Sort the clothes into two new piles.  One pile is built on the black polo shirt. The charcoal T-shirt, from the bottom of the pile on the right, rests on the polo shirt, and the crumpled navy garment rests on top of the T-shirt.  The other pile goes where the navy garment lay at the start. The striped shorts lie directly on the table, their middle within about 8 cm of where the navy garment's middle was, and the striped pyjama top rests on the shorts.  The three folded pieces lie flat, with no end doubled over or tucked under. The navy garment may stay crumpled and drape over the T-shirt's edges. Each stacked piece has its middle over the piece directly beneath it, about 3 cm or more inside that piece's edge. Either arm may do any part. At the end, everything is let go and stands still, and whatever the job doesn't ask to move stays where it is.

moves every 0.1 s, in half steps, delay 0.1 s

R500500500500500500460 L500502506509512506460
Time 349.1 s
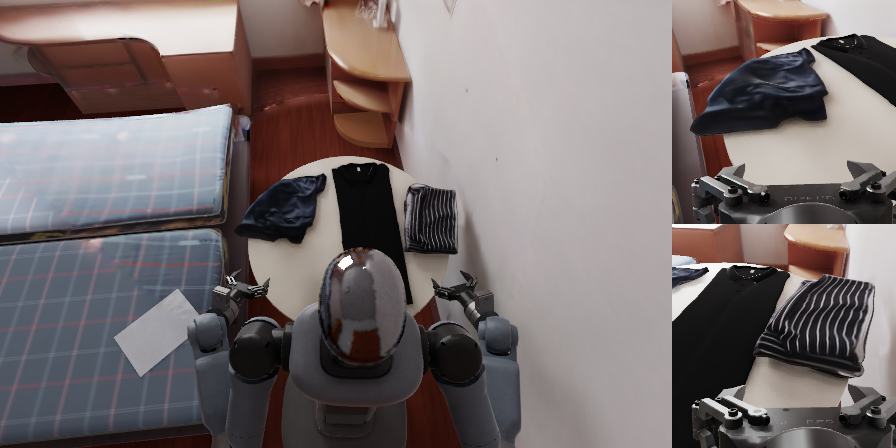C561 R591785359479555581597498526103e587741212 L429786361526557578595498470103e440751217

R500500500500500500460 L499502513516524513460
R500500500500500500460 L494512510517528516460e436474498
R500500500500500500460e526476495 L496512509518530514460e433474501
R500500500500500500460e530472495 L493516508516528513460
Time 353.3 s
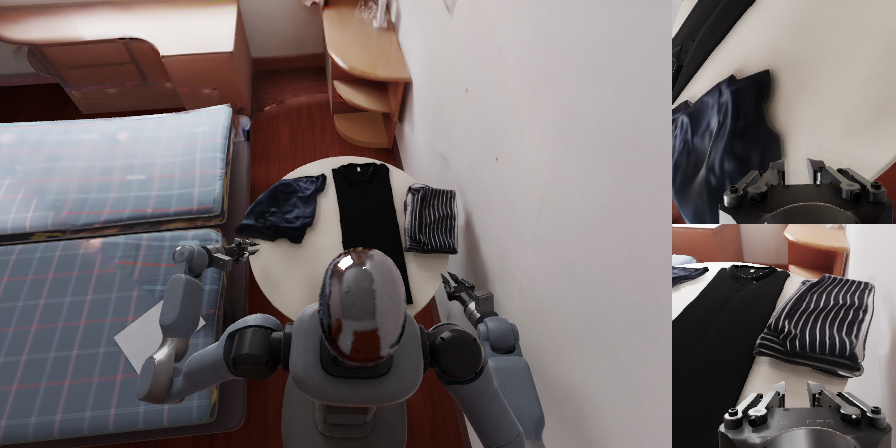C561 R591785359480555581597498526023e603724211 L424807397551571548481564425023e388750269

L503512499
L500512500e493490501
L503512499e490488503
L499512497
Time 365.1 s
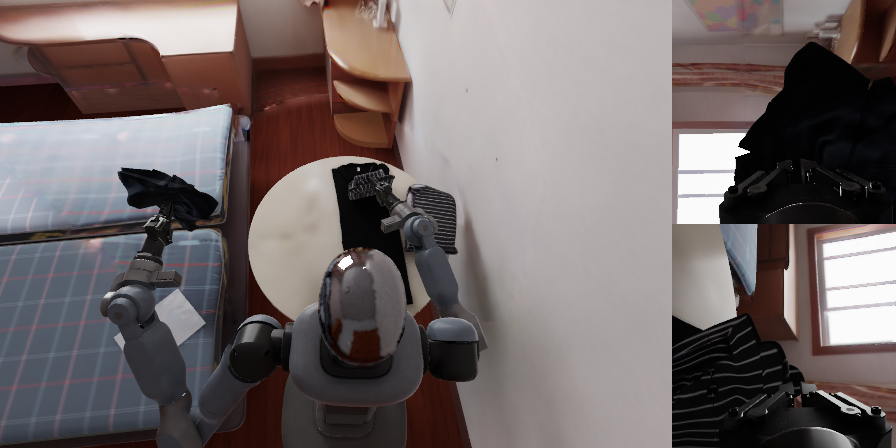C561 R529763446451521585496402521008e595775300 L383704384506504600502600495010e407756241

R505534444491500501493
R500518461
R503518467496500500493
R504526458492500499493
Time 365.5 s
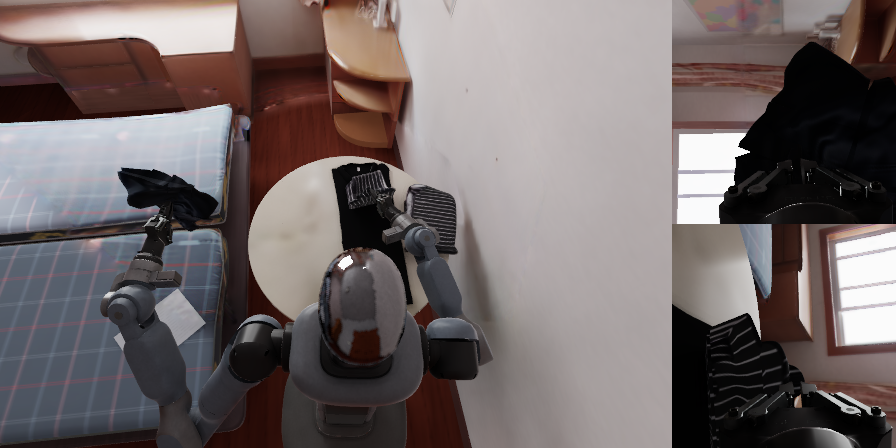C561 R530771437452526584496404528008e597775292 L383704384506504600502600495010e407756242

R503538449489500500493
R502518468
R501522470494498500493
R504532463491498501493
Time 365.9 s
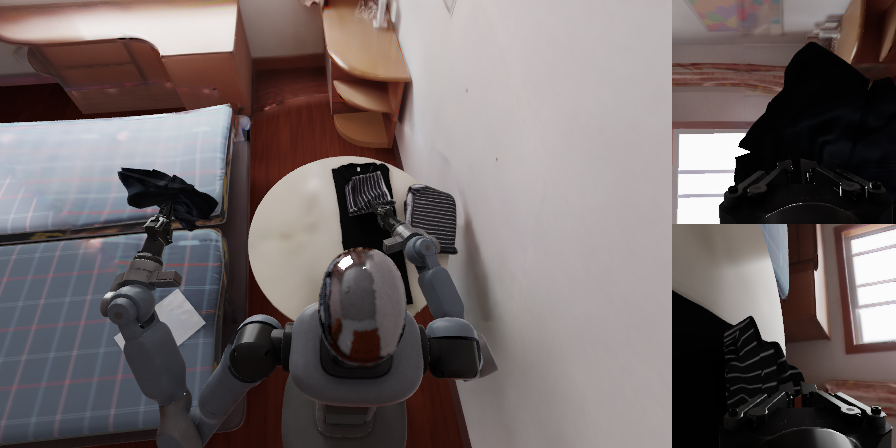C561 R531779429452533581495406535008e599775285 L383704384506504600502600495010e407756242

R504544457489500500493
R500524472494500500493
R499526476494500500493
R500540472489500500493
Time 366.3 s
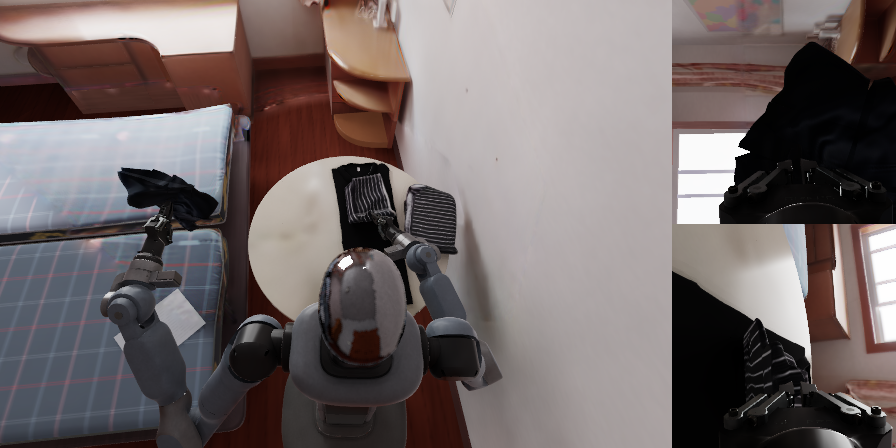C561 R532788422452539579495409542008e600775279 L383704384506504600502600495010e407756242

R503556465486500499494
R502532479492500499494
R501536481491500501494
R501548477487498499494
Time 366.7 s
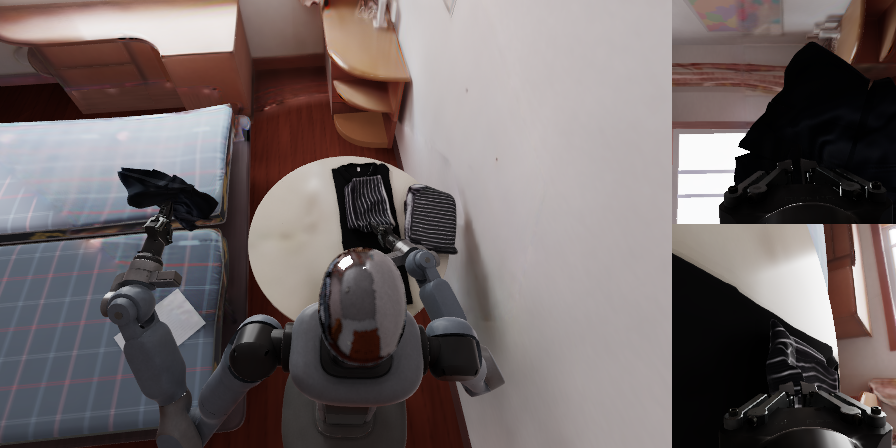C561 R533798416453546575494413549007e600774276 L383704384506504600502600495010e407756242

R501564470483498500494
R500536483491500501494
R500508494497500501516
R499492502502500501516
